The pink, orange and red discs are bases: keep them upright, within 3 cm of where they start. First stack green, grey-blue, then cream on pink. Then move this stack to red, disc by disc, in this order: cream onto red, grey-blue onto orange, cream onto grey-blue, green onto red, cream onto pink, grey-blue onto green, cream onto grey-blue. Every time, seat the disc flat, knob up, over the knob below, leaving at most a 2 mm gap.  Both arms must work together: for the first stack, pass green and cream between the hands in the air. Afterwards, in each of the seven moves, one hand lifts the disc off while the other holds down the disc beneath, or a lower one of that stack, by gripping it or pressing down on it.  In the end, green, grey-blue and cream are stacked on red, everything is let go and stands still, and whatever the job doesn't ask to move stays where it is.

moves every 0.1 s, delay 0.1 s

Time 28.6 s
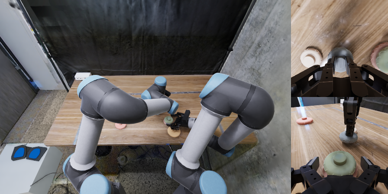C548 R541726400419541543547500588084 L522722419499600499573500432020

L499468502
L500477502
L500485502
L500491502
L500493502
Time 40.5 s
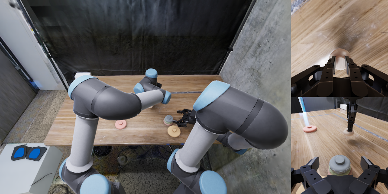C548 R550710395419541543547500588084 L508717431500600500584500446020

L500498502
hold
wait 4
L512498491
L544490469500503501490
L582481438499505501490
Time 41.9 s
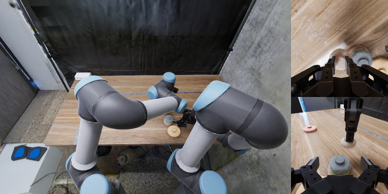C548 R550710395419541543547500588084 L536709410500600500581500441020

L531494460500503500490
L516498477
L507501487
L503502492
L501502495
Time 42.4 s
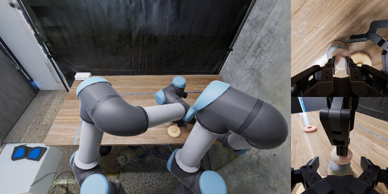C548 R550710395419541543547500588084 L546706399501600501579500439020

L501502496
L500502498
hold
hold
hold
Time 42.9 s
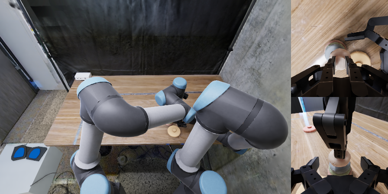C548 R550710395419541543547500588084 L547707398500600500579500438020

hold
R500500500500500500485 L502499500
R500500500500500500485 L503499499
R500500500500500500485 L504499498
L505499498
R500500500500500500493 L505499498
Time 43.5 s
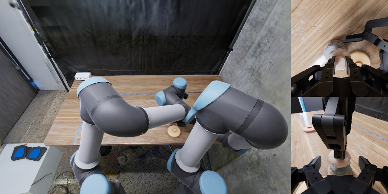C548 R550710395419541543547500588073 L547707398500600500579500438020

L506499498
L506499498
L506499499
L506499499
L505499499
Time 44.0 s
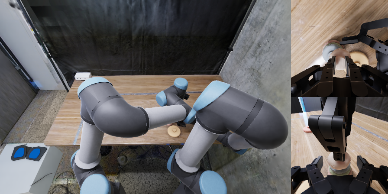C548 R550710395419541543547500588069 L548707397500600500579500438020

L504499499
L504500499
L505500499
L505500499
L505501499
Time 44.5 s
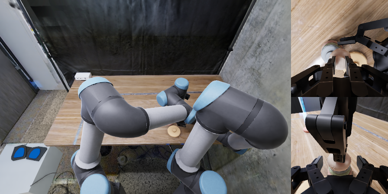C548 R550710395419541543547500588069 L549706396500600500579500438020

L504501499
L504501499
L504501499
L504501499
L503501500
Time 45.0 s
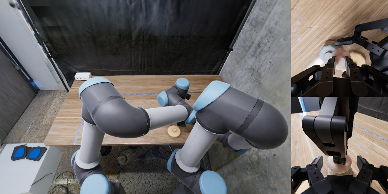C548 R550710395419541543547500588069 L550706396500600500579500438020

R500500500500500500460 L502501500
R500500500500500500460
R500500500500500500460
hold
R500500500500500500460
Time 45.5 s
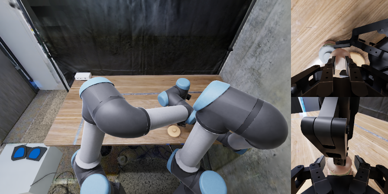C548 R550710395419541543547500588054 L551706396500600500579500438020

R500500500500500500460
R500500500500500500460
R500500500500500500460
hold
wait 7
L500501500499500500514
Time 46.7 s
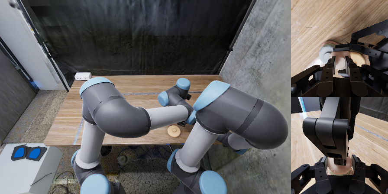C548 R550710395419541543547500588047 L551706396500600500579500438020

L500501500499500500512
L500501500499500500512
L500501500500500500512
L500501500500500500507
hold
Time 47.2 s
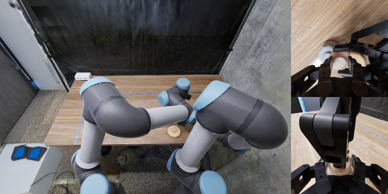C548 R550710395419541543547500588047 L551706396500600500579500438032

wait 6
R495501503 L494500503
R490502506 L489500505
R488503506 L487500506
R485505508 L484499508
R483506508 L482498510
R485506507 L485498509
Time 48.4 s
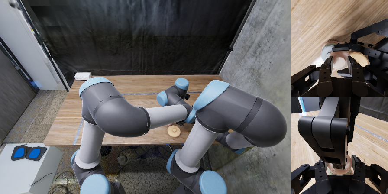C548 R547710397419541543547500588047 L549707397500600500579500438031

R485506507 L485497508
R486506506 L487497508
R489506505 L489497506500500500506
R491506503 L491497505500500500506
R494507502 L494497504500500500506
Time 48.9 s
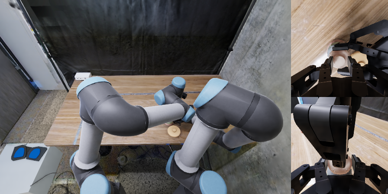C548 R543712399419541543547500588047 L545707399500600500579500438031

R496507501 L495497502500500500506
R498508500 L497497501
R498508500 L498496501
R499509499 L498496501
R499509499 L498497501
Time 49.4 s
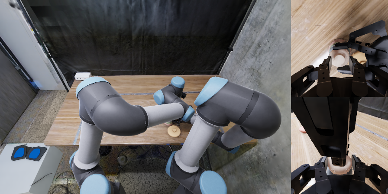C548 R542714400419541543547500588047 L544707400499600500578500438037

R499508499 L499497501500501499500
R499508499 L499498501500503499500
R499507500 L500499500500504500500
R499506500 L500500500500505500500
R499504500500500500538 L501501499500506500500
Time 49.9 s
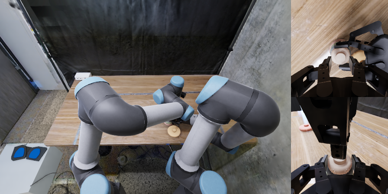C548 R542716399419541543547500588047 L543706400500600500577500437037

R499503499500500500538 L501501499500506500500
R499502499500500500538 L501501499500505500500
R499501499500500500538 L501501499500503500500
R499503499499496499537 L501501499500509500500
R499505499499493499522 L501501499500515500500
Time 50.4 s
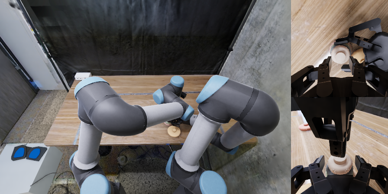C548 R542717399419541543547500588071 L543706400500600500574500432037

R499508499499489498506 L501501499500517500500
R500509500499486497500 L501502499500518500500
R500506501500488497500 L501502499500513500500
R500506501500488497500 L501502499500512500500
R500506500500488497500 L501502499500511500500
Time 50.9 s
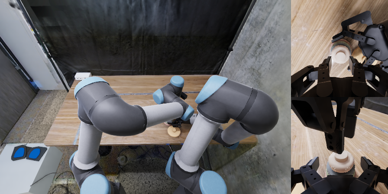C548 R542719399416542534538500593085 L543706400500600500563500422037

R500506500500489498500 L501502499500509500500
R501507500499489498500 L501501500500509500500
R501507500499489498500 L501501500500509500500
R501506500499490498500 L501501500500509500500
R501506500499490498500 L501501500500509500500
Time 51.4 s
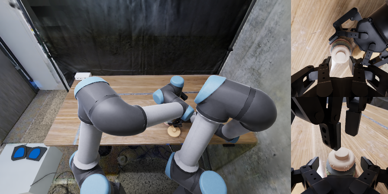C548 R541721399414544524527500596085 L543706400500600500554500416037

R500505500500491498500 L501501500500509500500
R500505501500491498500 L501501500500508500500
R500505501500492498500 L501501500500507500500
R501503501500494498500 L501501500500505500500
R501503501500496499500 L501501500500506500500
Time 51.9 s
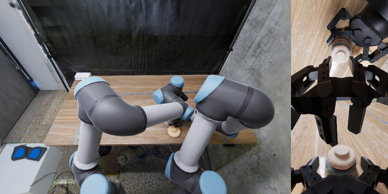C548 R541723399413546516518500598085 L543706400500600500547500412037

R501503501 L501501500500506500500
R501503501 L501501500500507500500
R501504501 L501501500500508500500
R501504501 L501501500500509500500
R501504501500499499500 L501501500500509500500
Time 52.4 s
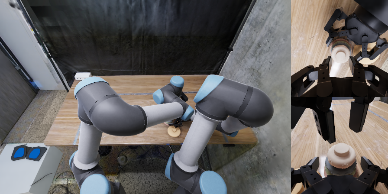C548 R541724399412546514516500599085 L543706400500600500541500409037

R501503501 L501501500500508500500
R501503501 L501501500500511500500
R501503501 L501501500500515500500
R501502501 L501501500500515500500
R501502501 L501501500500519500500
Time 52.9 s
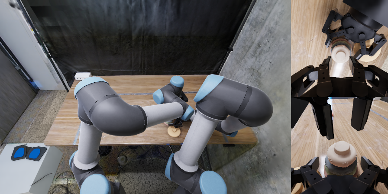C548 R541726399413547513515500599085 L543706400500600500530500405037

L501501500500522500500
L501501500500525500500
L501501500500527500500
R501500501500499500460 L501501500500528500500
R501499501500499500460 L501501500500528500500
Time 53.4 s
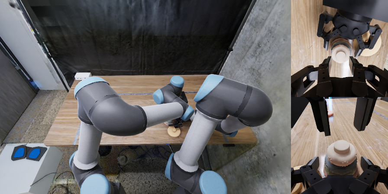C548 R541726399413547513515500599085 L543706400500600500507500400037

R500499500500499500460 L501501500500521500500
L501501500500514500500
R500500500500500500460 L501501500500508500500
R500500500500500500460 L501501500500504500500
R500500500500500500460
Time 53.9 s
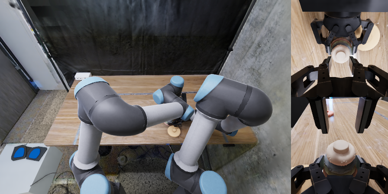C548 R541726399413547512514500599062 L543706400500600500487500401037

R500500500500500500460
hold
hold
hold
hold
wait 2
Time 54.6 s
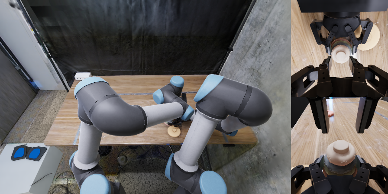C548 R541726399413547512514500599062 L543706400500600500486500401037

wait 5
L501506499
L501511498
L500515498
L499519498
L499520498
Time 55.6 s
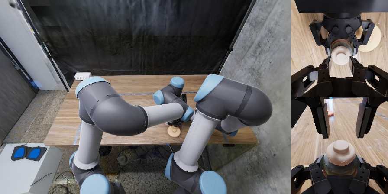C548 R541726399413547512514500599062 L544708400500600500486500401037

L498520498
L498517498
L498515498
L498514498
L498511498500502500500
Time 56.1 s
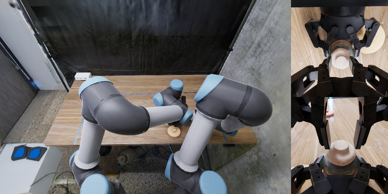C548 R541726399413547512514500599062 L544713400500600500486500401037

L498508498500503500500
L498505498500504500500
L498503498500505501500
L498502498500506501463
L498501498499506501463
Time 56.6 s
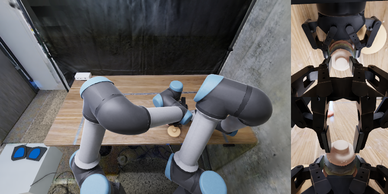C548 R541726399413547512514500599062 L544715400500600500483501401037

L498501498499505501463
L498501499499503501490
L499497499500502500476
L499493499500501500480
L499486499500501500480
